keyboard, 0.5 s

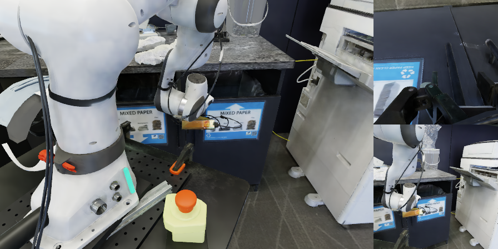R 35 667 939, -1 94 34, -100 0 -2, 55. Camera 339, 0 56 83, 100 0 0

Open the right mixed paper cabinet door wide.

-
